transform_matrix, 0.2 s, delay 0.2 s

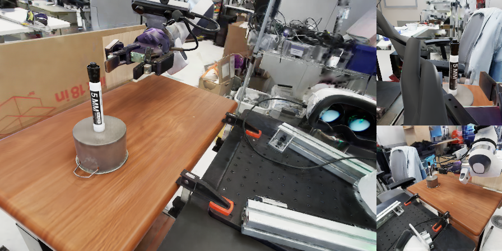R 533 100 155, -21 97 -8, 98 21 -1, 54. Camera 254 402 315, 32 -76 -56, -87 -47 15
matrix: -0.010 0.977 -0.212 0.533 0.081 0.212 0.974 0.100 0.997 -0.007 -0.082 0.155; gripper: 0.054

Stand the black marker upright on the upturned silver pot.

done
